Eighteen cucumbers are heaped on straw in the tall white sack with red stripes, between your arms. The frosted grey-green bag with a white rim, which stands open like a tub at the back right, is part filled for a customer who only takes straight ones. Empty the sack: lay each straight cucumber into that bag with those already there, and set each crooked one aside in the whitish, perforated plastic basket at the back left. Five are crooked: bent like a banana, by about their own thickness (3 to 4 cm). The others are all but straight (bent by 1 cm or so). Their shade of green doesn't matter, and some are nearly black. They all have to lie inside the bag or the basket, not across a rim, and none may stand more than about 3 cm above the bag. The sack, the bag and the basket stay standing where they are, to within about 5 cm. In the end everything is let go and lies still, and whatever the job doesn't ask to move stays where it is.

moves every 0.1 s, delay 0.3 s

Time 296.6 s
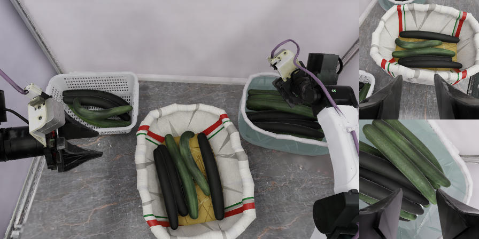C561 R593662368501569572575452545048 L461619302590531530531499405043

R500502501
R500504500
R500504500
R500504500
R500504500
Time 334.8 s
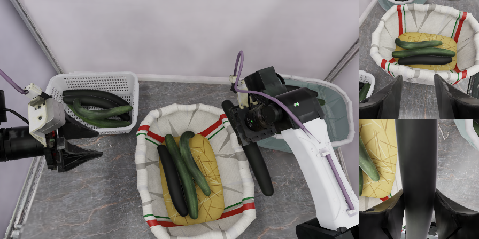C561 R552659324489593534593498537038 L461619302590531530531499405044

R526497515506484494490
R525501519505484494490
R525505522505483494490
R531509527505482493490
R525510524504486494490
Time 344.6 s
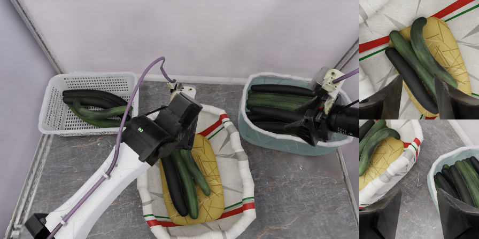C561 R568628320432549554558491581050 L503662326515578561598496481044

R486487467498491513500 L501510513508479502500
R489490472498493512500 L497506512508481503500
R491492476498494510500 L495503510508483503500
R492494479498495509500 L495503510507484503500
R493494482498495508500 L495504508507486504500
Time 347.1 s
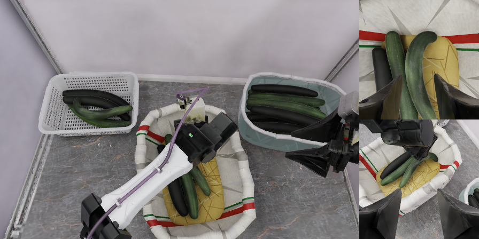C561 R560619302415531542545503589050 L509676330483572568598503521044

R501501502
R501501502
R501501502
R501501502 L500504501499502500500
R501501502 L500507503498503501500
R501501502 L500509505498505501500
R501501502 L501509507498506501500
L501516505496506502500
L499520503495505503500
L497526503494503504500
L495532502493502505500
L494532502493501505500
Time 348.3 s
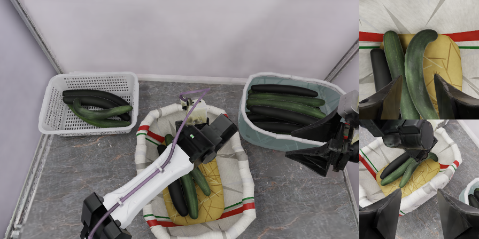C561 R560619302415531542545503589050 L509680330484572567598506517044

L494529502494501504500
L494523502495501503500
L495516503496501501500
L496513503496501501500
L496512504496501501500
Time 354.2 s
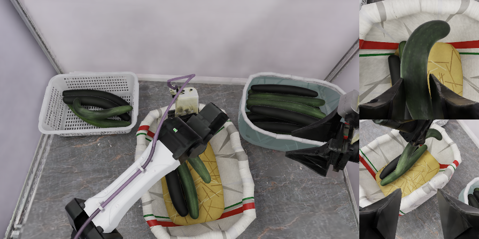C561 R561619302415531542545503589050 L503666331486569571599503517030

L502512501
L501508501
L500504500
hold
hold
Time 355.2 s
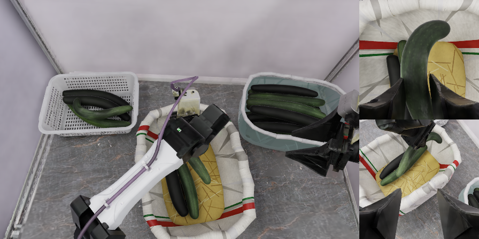C561 R561619302415531542545503589050 L503670332484570569598506517030

L483484496498497494490
L471477497498494492490
L460466498498490489490
L460464498499490490490
L456466498500489490490
L458470498500488490490
L459472499500488490490
L454476500499486490490
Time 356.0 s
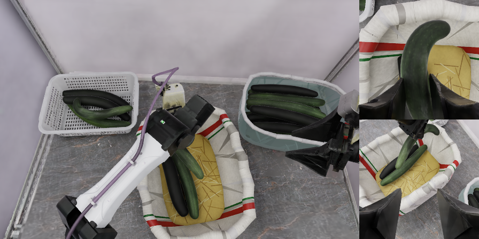C561 R561619302415531542545503589050 L493666334482574565597501525030

L452479502499485490490
L452478502500485490490
L465479499501489491490
L466478499502489491490
L465478500503488491490
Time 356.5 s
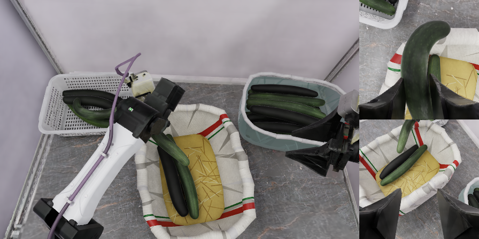C561 R561619302415531542545503589050 L476662338477576561591494541030

L459480503503486490490
L464481502503487492490
L463483502503487492490
L465483502504487492490
L460484505504485492490
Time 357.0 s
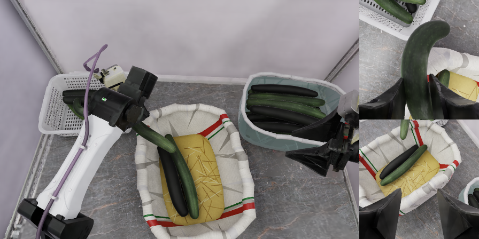C561 R561619302415531542545503589050 L462660342472577557583490555030

L467483503504487493490
L465487504504486493490
L466493506503487494490
L462500508502485494490
L469500507502488495490
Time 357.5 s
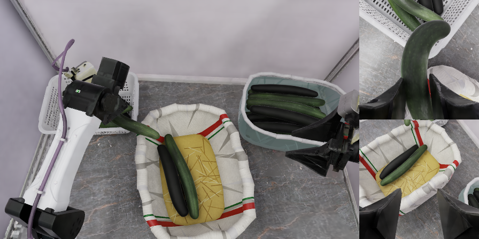C561 R561619302415531542545503589050 L448659345466578553572485568030

L468506509501487495490
L470512511500488496490
L467518514500487496490
L472515513500489497490
L471516514501489497490
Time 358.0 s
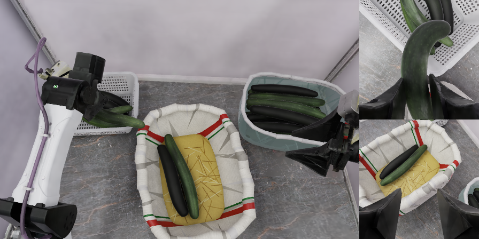C561 R561619302415531542545503589050 L435660347460578548561483578030

L471518515501489498490
L468521517501488499490
L472518514501489499490
L472522513500489500490
L472522513501490501490
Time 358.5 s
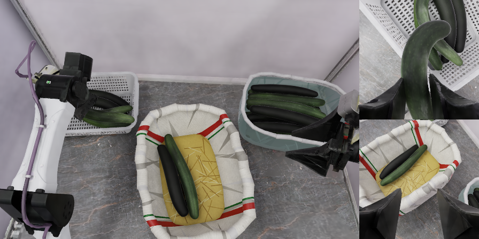C561 R561619302415531542545503589050 L424668351455580540550486585030

L469525514500489501490
L473521512500490502490
L472529510498491502490
L474531510498491502490
L474530511498492502490
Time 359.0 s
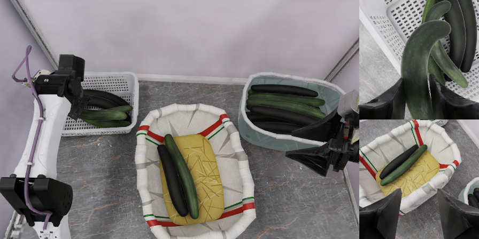C561 R561619302415531542545503589050 L415679355452582532541489590030

L477538509496492503490
L479545508494494503490
L484538507496495502490
L491536507496497502490
L496537505495499501490
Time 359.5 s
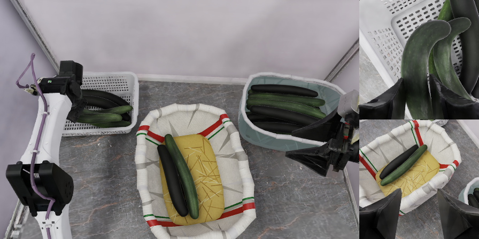C561 R561619302415531542545503589050 L408695358449583522536497593030

L496530502495499501490
L496528499496499501490
L497523497497499501490
L496517497
L496513498
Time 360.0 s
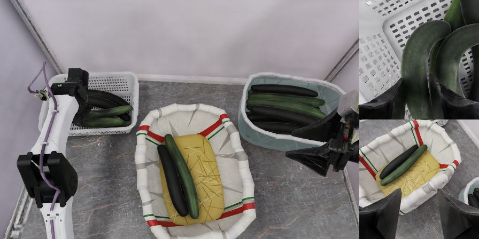C561 R561619302415531542545503589050 L407706360449584519535500594030

L497510499500499501514
L497509499500499501514
L497509499499499501513
L496509494497499501500
L496509494497499501500
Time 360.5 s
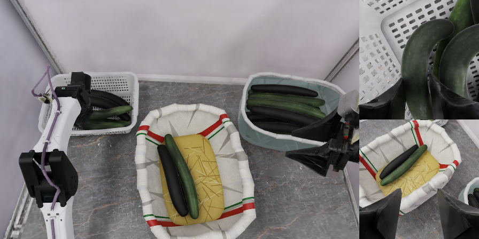C561 R561619302415531542545503589050 L408708361448583520535499593041

L496510494497499501500
L496509494497499501500
L496507494496499500500
L496504494496499500500
L495494494496499501500
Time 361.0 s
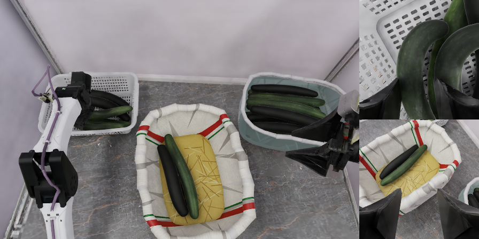C561 R561619302415531542545503589050 L408708361448583521536499593041

L495485495496499501500
L499470501500504501500
L502458505504508501500
L509447513509514501500
L516432522515518501500
L516434522516515500500
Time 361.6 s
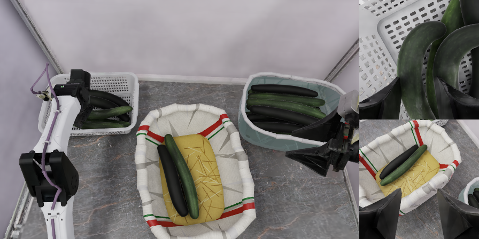C561 R561619302415531542545503589050 L407706361448583521537500593043

L521429526519517500500
L529432527519520500500
L535435530519523500500
L538433531520525501500
L537433530521525501500
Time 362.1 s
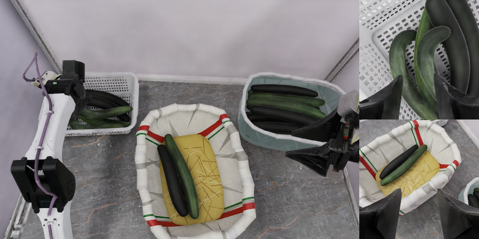C561 R561619302415531542545503589050 L410689368450577540550488586043

L535434530521525502500
L531441526519524502500
L528449523517523502500
L522463516513518501500
L517473509509513500500
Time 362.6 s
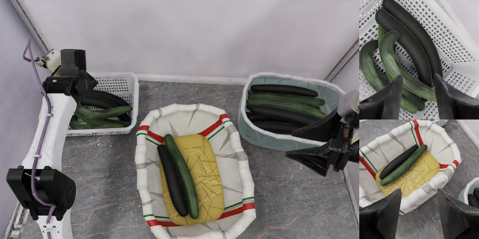C561 R561619302415531542545503589050 L420672378462564566569473567043

L514478505506509500500
L512479503505507499500
L511479501505506499500
L511479501505506499500
L510479501505505499500
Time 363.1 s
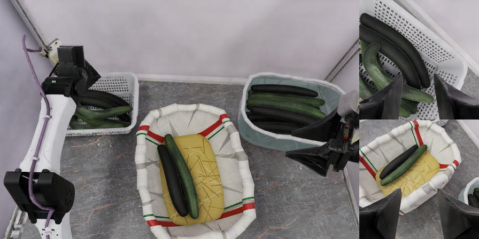C561 R561619302415531542545503589050 L423668382468559574576470557043

L508483500504503499500
L504490500
L501497501
L499501501
L498502501
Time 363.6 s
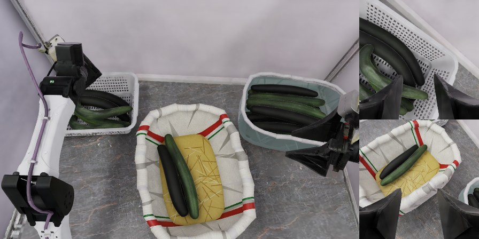C561 R561619302415531542545503589050 L426662382473556578579466552043

L498502501
L498502501
L499502501
L499504500
L500506500
L500507500
L500507500
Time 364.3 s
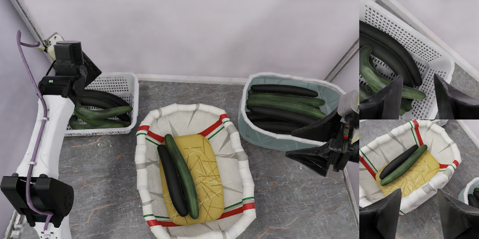C561 R561619302415531542545503589050 L426661382473555579579465551043

L502501496498508501500
L504496492498516501500
L508489486498523503500
L509480479499527503500
L509467471502529504500
L512458466504530504500
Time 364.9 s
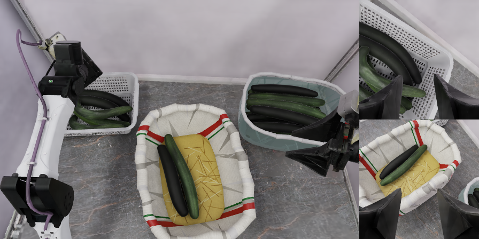C561 R561619302415531542545503589050 L428662382481557580584467544043

L516459461505531504500
L518463459504530504500
L515478467502524503500
L515483466501523503500
L515486464500523503500
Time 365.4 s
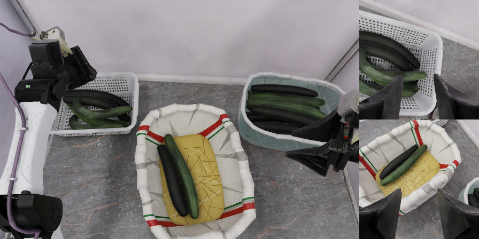C561 R561619302415531542545503589050 L431648372506552585594468513043

L514490464499521502500
R494507501496502498500 L515484460501521502500
R488513502492503495500 L516481457502522502500
R485517503490504494500 L516483458502521502500
R480523503486506493500 L517483456502522502500
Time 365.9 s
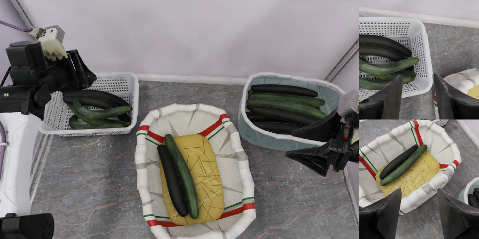C561 R561619302415531542545503589050 L436640362524550583595471489043

R479529506484509493500 L518486455502522502500
R480530507484509493500 L517490456501521502500
R478532509485510492500 L518491455501521502500
R477533510485512492500 L518491454502522501500
R475536510485512492500 L518493455501521501500
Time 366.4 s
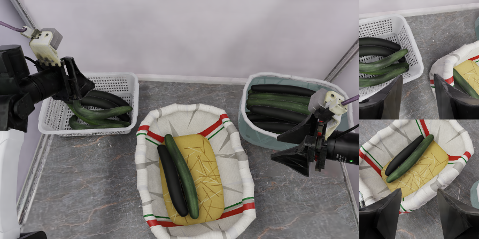C561 R552628302418544538548515586050 L441631348542546578591475466043

R474536509486513492500 L519495455501521501500
R475535510488513492500 L519496456502521501500
R474536511488514493500 L519496456502521501500
R481527511491512495500 L515499465501517500500
R480530511491513495500 L514500466501517499500
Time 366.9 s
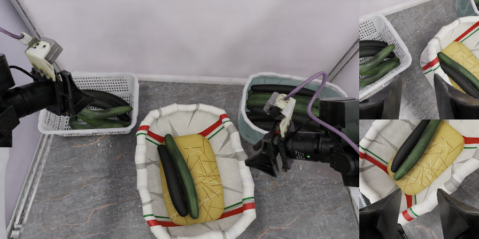C561 R542641303426559533557527578050 L446625335556543570582480446043

R478533511491513494500 L515501466501517499500
R472540508490513493500 L516501462501519499500
R477532508492511494500 L514501467500516499500
R478533509493513495500 L515501467501516499500
R478533508493515495500 L515501467502517498500
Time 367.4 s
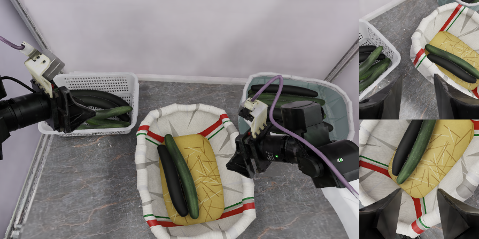C561 R532653304435569531567534566050 L451621323569541560570486430043

R473538506492515494500 L516499465503519498500
R477532506493512495500 L514499469502516498500
R478533506494514495500 L514500470502516497500
R480534505495515495500 L514500472503516497500
R479534502495515495500 L515499472504517497500
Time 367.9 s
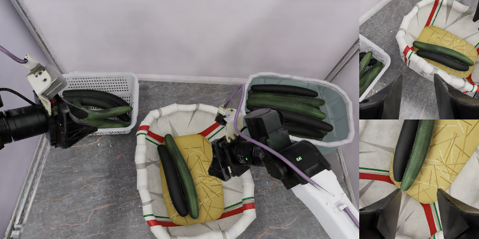C561 R524664304443576529576536555050 L455620315577539551558491419043

R480531503496513495500 L514498473504516496500
R484527505497513496500 L513499476503514496500
R487522505499512496500 L511499479502513495500
R488520503499511497500 L510499482502511495500
R489518502500509497500 L509499483501510495500
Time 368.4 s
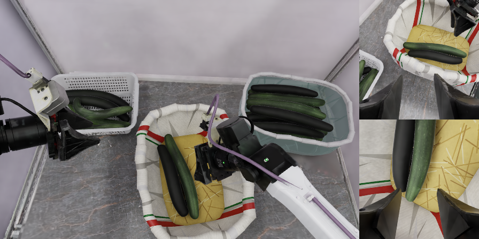C561 R518674303451582529584536541050 L458620308583537541546496411043

R491517502500508498500 L508499485501509495500
R493516503500507498500 L508499486500508495500
R493514502501506498500 L507499487499507495500
R492514502501506497500 L507499487499507495500
R492515501501505497500 L507499488499507495500
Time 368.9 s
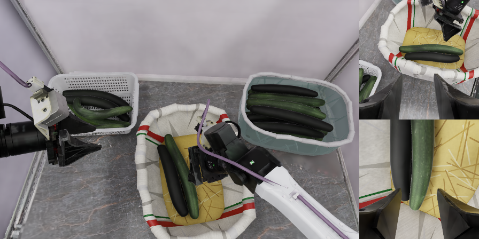C561 R515679303455584530588535533050 L459620306587535536538500407043

R494513501501504498500 L506499489498506495500
R496511502501503498500 L506499491498505495500
R498508503501503498500 L505499492497504495500
R498506503502502498500 L505499494497503495500
R497506502502502498500 L505499494496503495500
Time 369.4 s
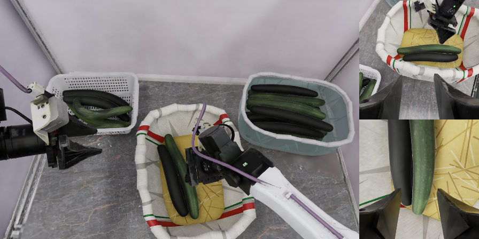C561 R513682302457585531589534529050 L460620304588534533534503406043

R498505502502502499500 L504499495496502495500
R498505502 L502500496497502497500
R499505501 L501501499498501498500
R500503501 L500502501
L499501502
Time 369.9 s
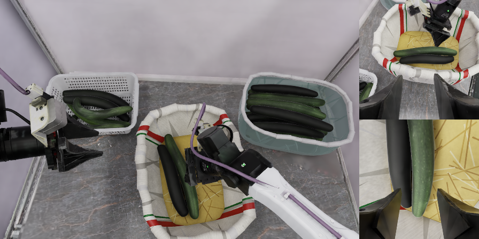C561 R513682303458585532590533528050 L461619302590531530531500405043

L498501502
L498501502
L499501502
hold
hold
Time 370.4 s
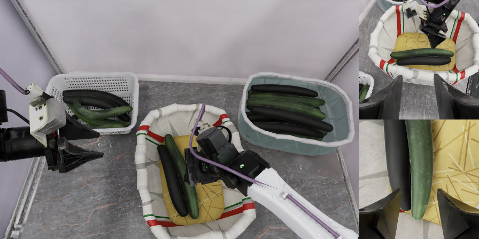C561 R512683303459585533590533527050 L461619302591531529531498405043

hold
R498505503500498498495
R497510507500496496495
R494523505497496494500
R492527504496495494500
R491520502497496495500
R491513503498496497500
